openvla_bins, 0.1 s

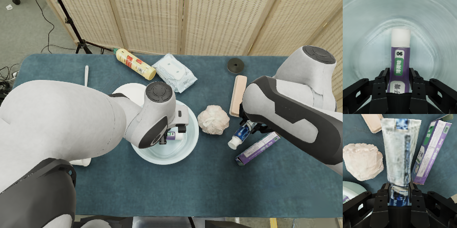R 260 41 723, -14 51 85, 75 62 -24, 28. L -33 77 843, -1 41 91, 3 91 -41, 34. Camera 860, 1 -38 -93

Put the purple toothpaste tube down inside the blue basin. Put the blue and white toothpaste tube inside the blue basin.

128 128 128 128 128 128 0 128 127 126 129 127 128 139
